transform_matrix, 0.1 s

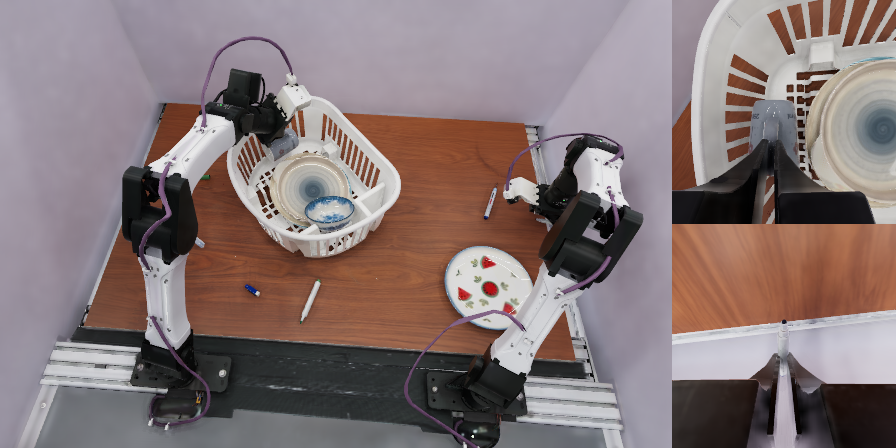R 401 -528 63, -2 -2 -100, 98 -19 -2, 8. L 553 161 156, 61 -46 -65, -75 -60 -28, 8. Camera -122 -12 906, 49 2 -87, 7 -100 1
right matrix: 0.187 0.982 -0.023 0.401 0.982 -0.188 -0.022 -0.528 -0.026 -0.018 -0.999 0.063; gripper: 0.008
left matrix: 0.263 -0.750 0.606 0.553 -0.655 -0.600 -0.458 0.161 0.708 -0.277 -0.650 0.156; gripper: 0.008

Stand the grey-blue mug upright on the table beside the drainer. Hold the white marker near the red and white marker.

right matrix: 0.190 0.982 -0.003 0.401 0.982 -0.190 -0.021 -0.525 -0.022 0.001 -1.000 0.066; gripper: 0.000
left matrix: 0.270 -0.753 0.601 0.545 -0.660 -0.599 -0.453 0.162 0.701 -0.274 -0.659 0.157; gripper: 0.000
